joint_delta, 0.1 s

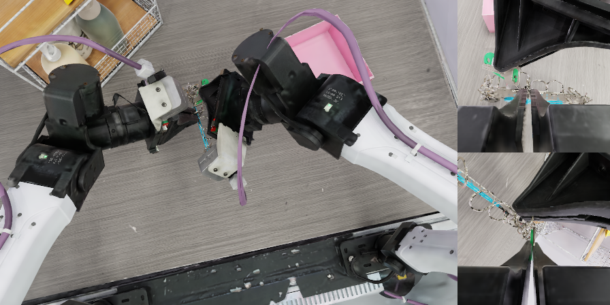R joints 37 93 78 -32 -24 -107, 344 4 220, 24 71 -66, 33 58 74, 4. L joints -24 89 64 -12 50 29, 318 34 208, 15 -91 -38, -99 -17 1, 2. Camera 141 5 764, 18 -4 -98, -22 -98 0

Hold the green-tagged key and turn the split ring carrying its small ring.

R498499490513492488496 L500500500500500500498
